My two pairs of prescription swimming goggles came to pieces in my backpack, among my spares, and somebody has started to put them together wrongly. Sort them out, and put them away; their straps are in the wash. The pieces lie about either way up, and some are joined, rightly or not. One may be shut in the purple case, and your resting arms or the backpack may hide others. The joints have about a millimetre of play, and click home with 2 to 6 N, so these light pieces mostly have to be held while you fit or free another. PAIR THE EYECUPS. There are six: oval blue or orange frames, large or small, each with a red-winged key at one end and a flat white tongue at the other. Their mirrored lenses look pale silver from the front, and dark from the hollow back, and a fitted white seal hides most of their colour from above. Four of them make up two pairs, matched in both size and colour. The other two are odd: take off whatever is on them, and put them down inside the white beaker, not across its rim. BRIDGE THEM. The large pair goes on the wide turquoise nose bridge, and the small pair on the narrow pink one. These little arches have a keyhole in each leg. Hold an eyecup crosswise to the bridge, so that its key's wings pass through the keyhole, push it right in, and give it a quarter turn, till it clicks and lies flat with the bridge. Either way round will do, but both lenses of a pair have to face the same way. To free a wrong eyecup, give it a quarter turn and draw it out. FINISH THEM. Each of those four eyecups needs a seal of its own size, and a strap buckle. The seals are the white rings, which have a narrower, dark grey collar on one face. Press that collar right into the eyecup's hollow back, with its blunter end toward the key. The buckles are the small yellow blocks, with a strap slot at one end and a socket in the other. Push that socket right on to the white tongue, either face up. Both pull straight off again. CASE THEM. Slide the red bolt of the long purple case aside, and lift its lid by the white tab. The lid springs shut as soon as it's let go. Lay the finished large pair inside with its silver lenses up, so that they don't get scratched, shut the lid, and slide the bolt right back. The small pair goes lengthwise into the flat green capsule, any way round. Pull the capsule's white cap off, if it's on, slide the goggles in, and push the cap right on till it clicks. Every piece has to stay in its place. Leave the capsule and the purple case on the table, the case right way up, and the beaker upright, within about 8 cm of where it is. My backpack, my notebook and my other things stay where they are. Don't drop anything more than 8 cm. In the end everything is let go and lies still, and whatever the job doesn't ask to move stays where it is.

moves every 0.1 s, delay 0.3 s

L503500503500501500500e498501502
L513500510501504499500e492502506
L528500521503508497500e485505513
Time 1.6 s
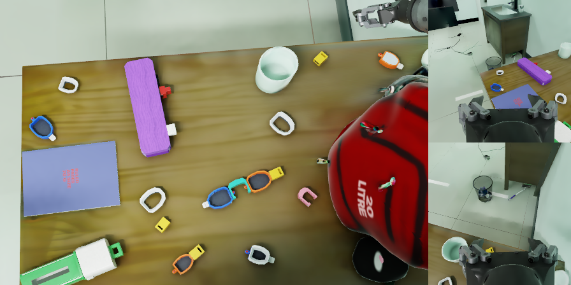C574 R578751389480582554594500535090e620654272 L392747287522556580596503471090e409718146

L544499530505512495500e478507521
L558498535505516495500e471507529
L571496536505519495500e466506536
L583493535506521494500e463503544
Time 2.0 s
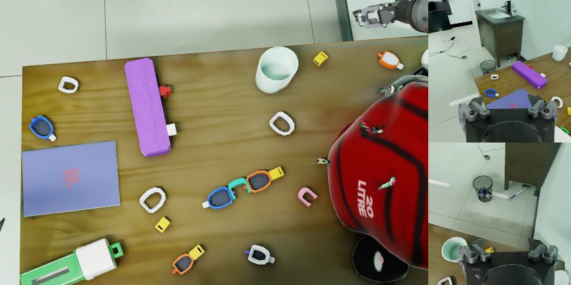C574 R578751389480582554594500535090e620654272 L402747295532552580592501462090e404719151

L590493529505523494500e462499550
L595494519504525494500e462493556
L597495509503525495500e464486561
L594499498500524497500e468477564
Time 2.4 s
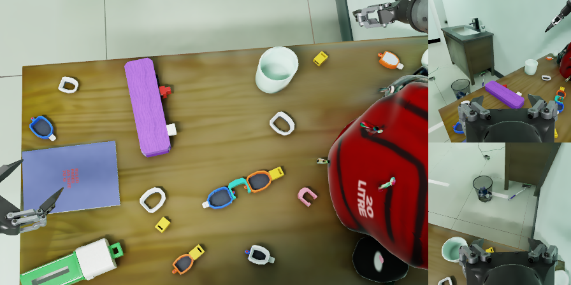C574 R578751389480582554594500535090e620654272 L433744310557542570578499437090e390719168

L588504488499523499500e472468566
L577511479497521501500e479459564
L563518472495519504500e486450562
L547524469494516507500e493442557
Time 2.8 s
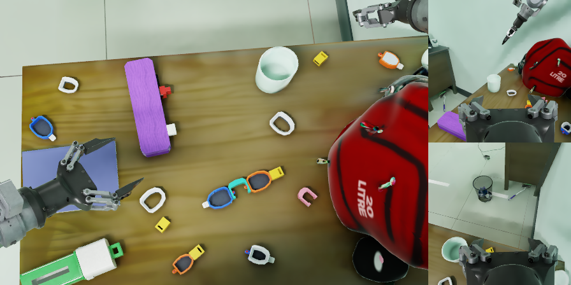C574 R578751389480582554594500535090e620654272 L471743312580537548552497415090e377710192

L531531469492512509500e501438551
L511534472492507511500e509432541
L495534477492503512500e516430532
L480533482493500514500e523431524
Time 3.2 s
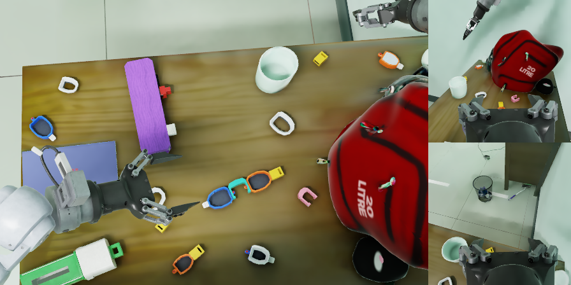C574 R578751389480582554594500535090e620654272 L492752301585546526533493406090e373688215

L467530488494496515500e528433516
L459525494496493515500e531438508
L453519498497491514500e533444502
L450513501498490513500e533450497
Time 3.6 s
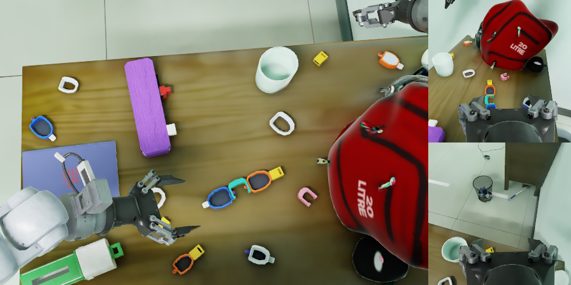C574 R578751389480582554594500535090e620654272 L485765294575563520534489407090e380661226

L450508504500490512500e532458494
L454503504501490511500e529465492
L462499503501491509500e524473491
L472498502501493506500e518481493
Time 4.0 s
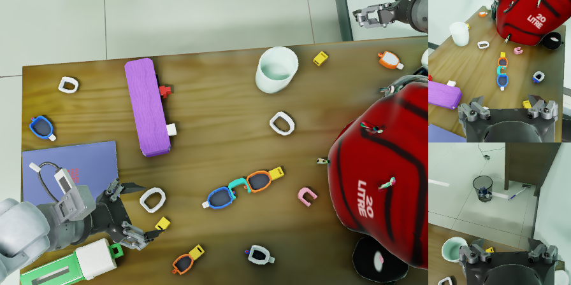C574 R578751389480582554594500535090e620654272 L466770294559576528548495412090e393641227

L483498502501496503500e511489496
L493499500e504496498
hold
hold
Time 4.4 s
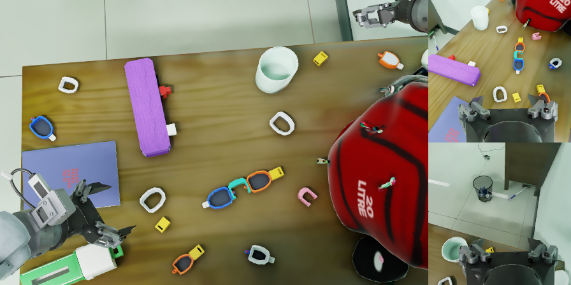C574 R578751389480582554594500535090e620654272 L454770295548581534557501418090e400632225

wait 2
R494500498503497496500 L503508498501498499500
R488500496506493491500 L506515497502496497500
R474500489512486483500e485479497 L513531489504493494500
R465500486517481477500e479474498 L517542487506491492500
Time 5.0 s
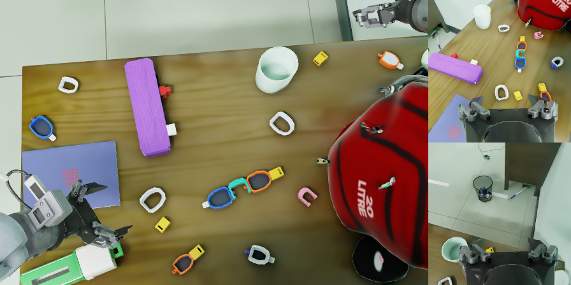C574 R578750390481581555593497536090e619653272 L453771296547580536558503419090e399635225

R458503479517478474500 L521548481504490490500
R458505478517478473500 L520548483505489490500
R459504478517476473468 L519546484505489490460
R461505479517474474468 L517544486505489491460
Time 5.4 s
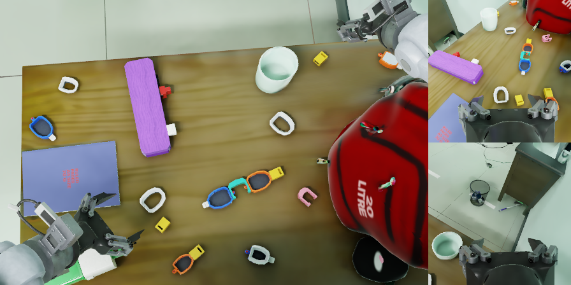C574 R566749387490571570575460552090e613646272 L459785293549572549567504426090e386653227

R470505480515471475477 L510532491503492494460
R475507479512467475493 L504521494501494496473
R483504481511466476500 L501509499501498499484
R484502483511466476500 L499504499500499499493
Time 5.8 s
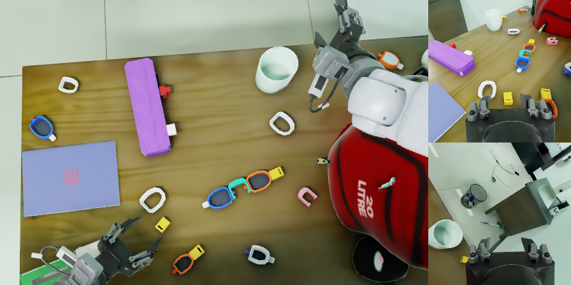C574 R550748380483554583530423556059e602640274 L466801288550562561577501436048e373684221

R486502484510466476500
R486502484508465477500
R489499488505466478500
R489498490503467478500
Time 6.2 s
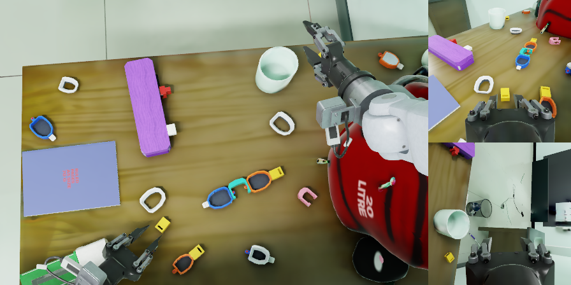C574 R540749372458550576473414542058e594635274 L466803288550560563578500438033e371692214

R488497491502467477500
R488498491501467477500e487494498
R489501493500467477500e493500502
R488503494500468478500
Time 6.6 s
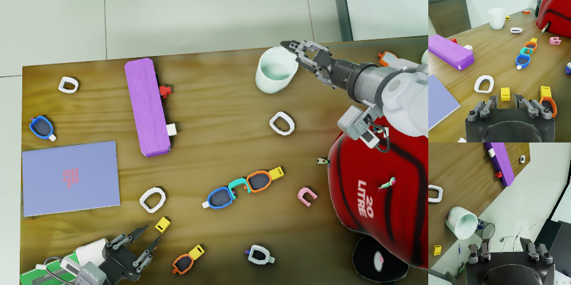C574 R533750364442564551432428513058e584630274 L466804288550560563578500438033e371692214

R493523494498471478500
R497541493497474478500e487520528
R502555491496475477500e491528533
R501557492496476478500
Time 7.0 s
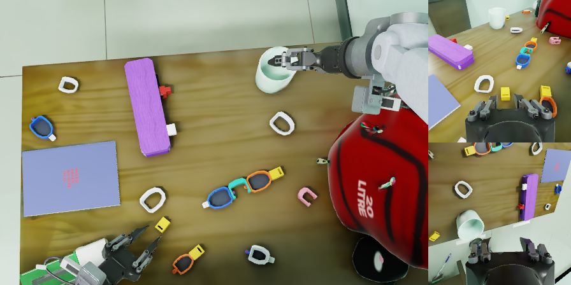C574 R529755359450583524414455476058e577631277 L466804288550560563578500438033e371692214

R502560492495477478500
R503560491495476477500e472538533
R502555492496478479500e480539529
R498548493496482483500
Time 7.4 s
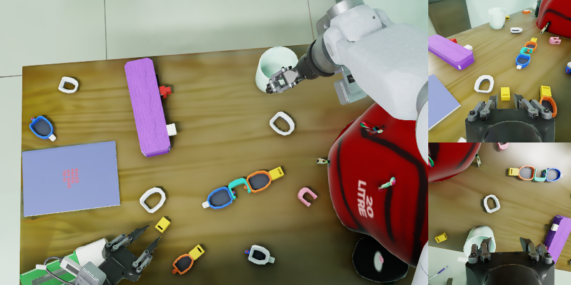C574 R531779355476597505417482447058e567642289 L466804288550560563578500438033e371692214

R498531496498488490500
R499516498499494495500e504516509
R501504501e512508505
R496502500
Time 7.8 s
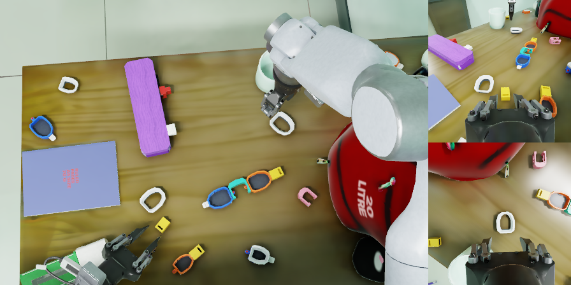C574 R532798351501600497432499427058e558654298 L466804288550560563578500438033e371692214

R498500501
hold
hold
hold
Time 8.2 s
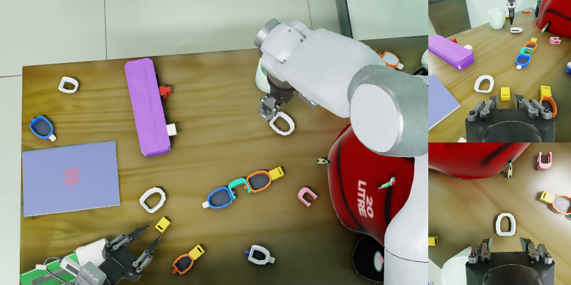C574 R533799351503600497433500426058e559657300 L466804288550560563578500438033e372693213

R502505497 L502504502
R505509494 L504508504
R508516488500501500500e517508504 L506512510
R511522486e521512506 L509515515
R506522487499501501500 L507511515
R501519492 L505506512
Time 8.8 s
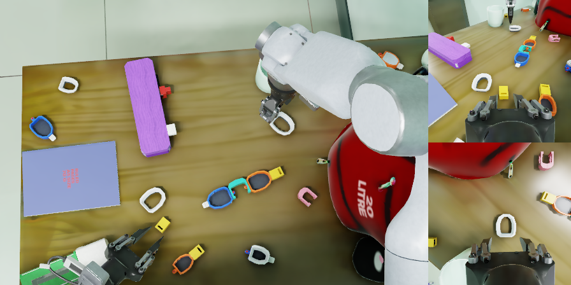C574 R535802351504600499432502426058e561659301 L468807288550561561577500437033e372701206

R500511497 L502503507
R500506499e509508503 L501500503
Re510505502
hold
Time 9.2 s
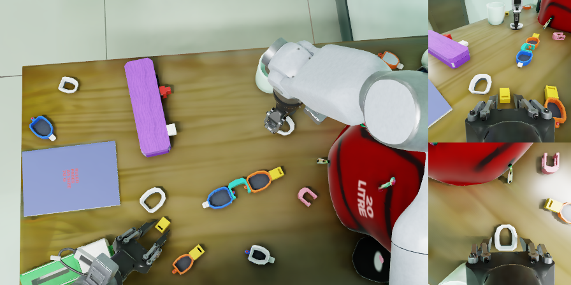C574 R536810347503600497432500427058e565663303 L470811292550560562578500438033e375714196

hold
hold
hold
R500500500500500500460 L500500501500500501467
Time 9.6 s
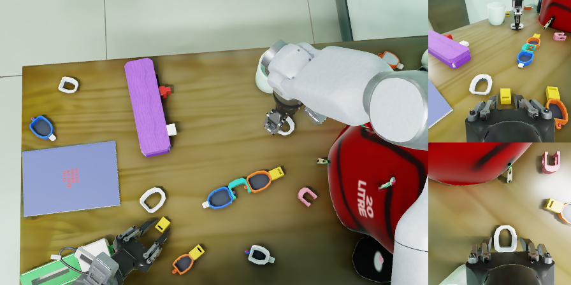C574 R536810347503600498432500427058e567664303 L470811293550560562578500438033e375715196

R500500500500500500460 L500500501500500501467
R500500500500500500460 L501499501501500500479
R500500500500500500460 L500500500501500500481
R500500500500500500460 L500501500500500500481
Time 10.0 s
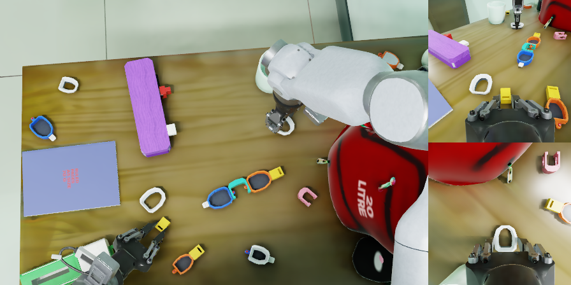C574 R536810347503600498432500427045e567664303 L470811293549561562578501438020e375715196

R500500500500500500460 L499501499499500500481
hold
hold
hold
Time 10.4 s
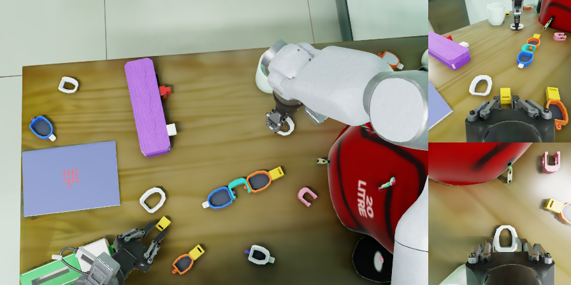C574 R536810347503600498432500427045e567664303 L470811293549560563578501438020e375715196

hold
R500493500 L501497501
R500486500 L502493501500502500490
R495478494500509500490 L511490504500510500490
R491475487500518500490 L518490508500518500490
R484484477500530501490 L522494516501524501490
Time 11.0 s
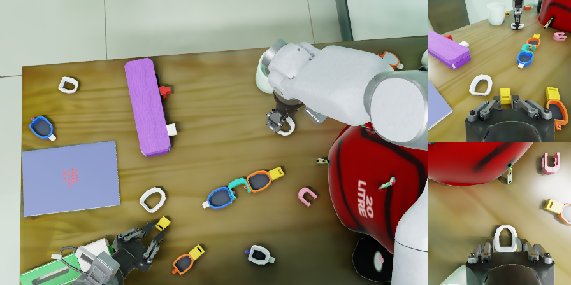C574 R537808347503600498432500427045e567662302 L470810293550561562577501437020e375716197

R479493470501540500490e497487493 L526498519501527501490
R478499463500545499490e498492496 L523501521502520500490
R475499461499547501490 L518505519502512500490
R476499462499547500490 L513508510500506500490
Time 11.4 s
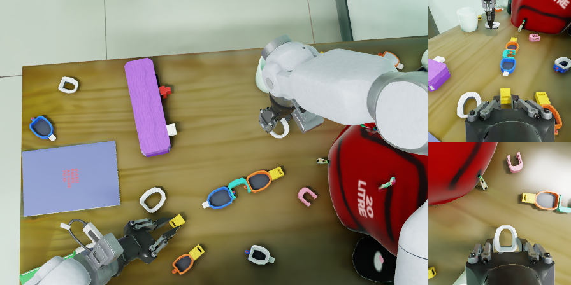C574 R531802341502600498407501462045e566656299 L481808295568561540551500414020e377723201

R478499464500545500490e511503501 L508507507
R477499464500545500490e522510504 L504504503
R475501460498546501490 L502502501
R475501462498543501490
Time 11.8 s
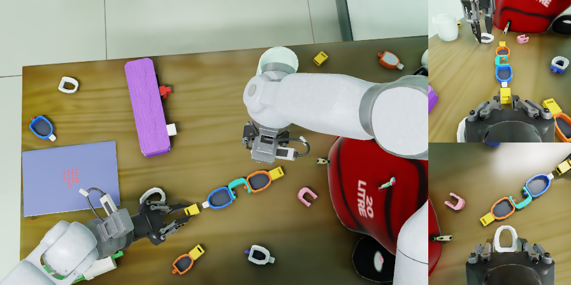C574 R522801328500600499405500532045e566655298 L487810300572561533541501409020e381735206

R477500466499541501490e517519507
R484500474499528501490e514516506
R488501481498516501490
R495500492499507500490
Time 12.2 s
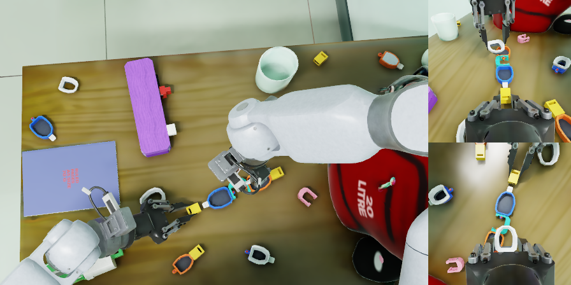C574 R514801315498600499447499585045e572659300 L487810300572561533541501409020e381737206

R498500497
hold
hold
R496501497
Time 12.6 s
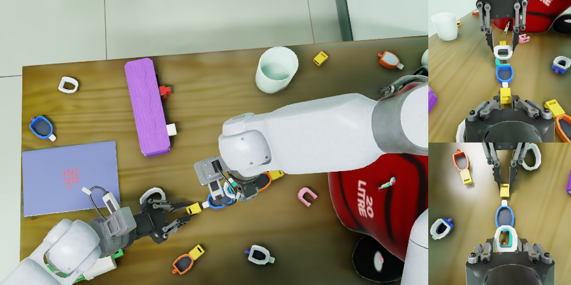C574 R511801310497600498459500591045e574663302 L487810300572561533541501409020e382737206

R491503495
R483506492
R477507491e473500503
R481508492e474498502
R490508498
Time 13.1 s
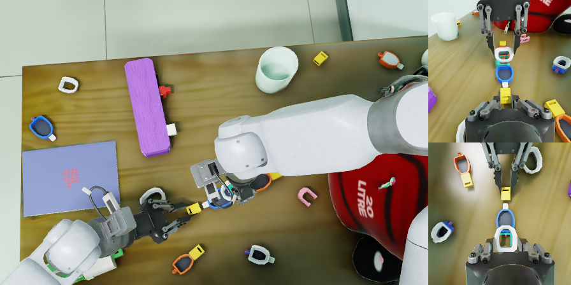C574 R507802309497600498459501591045e571663302 L487810300572561533541501409020e382737206

R498508501
R500508500
R501508501
R501509501e493501500
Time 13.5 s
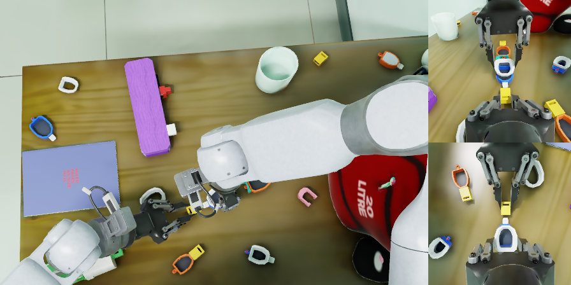C574 R501805306496600498459501591045e565665303 L487810300572561533541501409020e382737206

R502507501e494499500
R502505501
R502503502
R502503502
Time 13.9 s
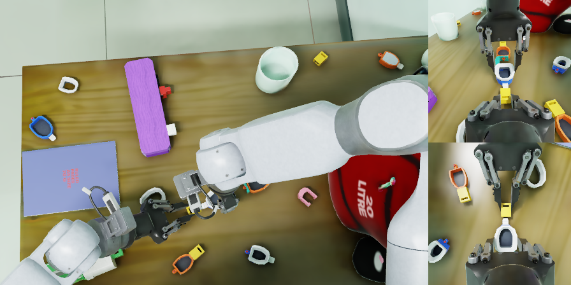C574 R501808306496600497459501591045e563666304 L487810300572561533541501409020e382737206

R503503502
R503503502
R502503502
R503503502
R503503502
R503503502
R503503502
R503503502
R503503502
R503503502
R503503502
R503503502
R503503502
R503502502
R502501502 L501500499
R503501502 L502500500
R503500502 L503499500
R503500502 L504499501
R503501501 L505499502
R502501501 L504499502
